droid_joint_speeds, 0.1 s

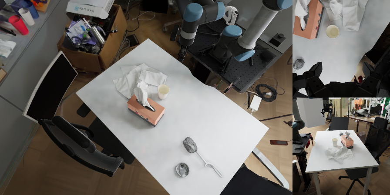R joints -201 -93 96 -93 -90 39, 485 -37 435, 0 0 -100, -86 -51 0, 85. Camera 1108 362 1288, -30 -35 -89, -75 67 -1

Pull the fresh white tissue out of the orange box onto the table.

[0.09, 0.75, -0.63, -0.11, 0.00, 0.64, 0.00]
